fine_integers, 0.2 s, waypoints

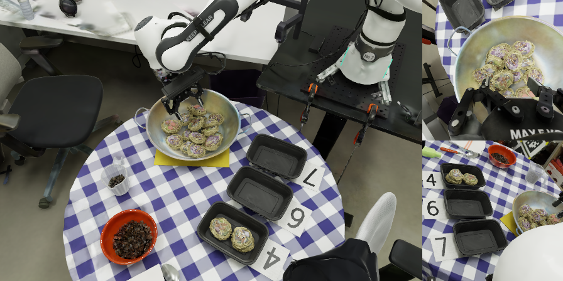R 418 -471 129, -2 40 -92, 86 -47 -22, 81. Camera 1042 -60 958, -53 -28 -80, -47 88 0
41817,-47126,12922,-24054,-13670,-2604,8113

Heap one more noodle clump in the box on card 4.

40356,-49495,12646,-24091,-13367,-3023,8119
